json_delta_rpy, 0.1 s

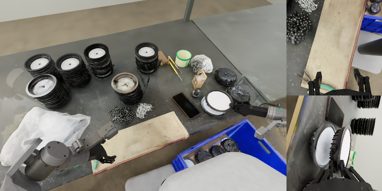R 317 -447 85, 69 58 -43, 32 29 90, 14. L 291 183 121, 17 -42 -89, -93 -37 0, 72. Camera 129 86 714, 52 -17 -84, -31 -95 0

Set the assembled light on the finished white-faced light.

{"right": {"grip": 0.00}}
